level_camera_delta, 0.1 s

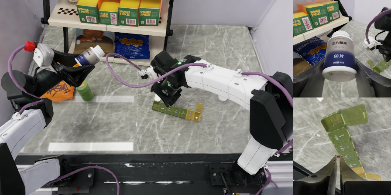R 91 679 317, -22 97 11, 62 5 79, 7. L -186 484 372, 77 -16 62, 63 -1 -78, 50. Camera 755, 1 89 45, 100 -2 0

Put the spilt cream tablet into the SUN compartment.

R472498511507479507495 L500500500500500500458
